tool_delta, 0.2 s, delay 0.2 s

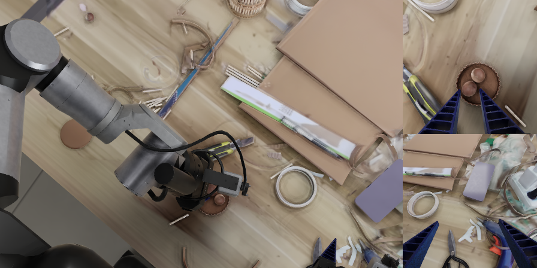R 312 908 -21, 32 62 72, 91 0 -41, 103. L 18 998 115, 39 91 -10, -25 0 -97, 34. Camera 1023, 0 97 24, 100 0 0

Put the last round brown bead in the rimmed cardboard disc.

R500500500500500500501 L503500488500500499498
